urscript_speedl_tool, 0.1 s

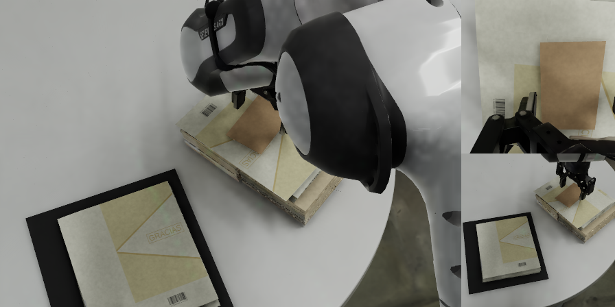R 47 940 678, -2 100 0, 81 1 -58, 80. Camera 1032, 0 84 55, 100 0 0

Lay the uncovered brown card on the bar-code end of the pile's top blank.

speedl(in_tool([0.004, -0.001, -0.002, 0.00, 0.00, 0.00]), a=5)
rq_move(23)
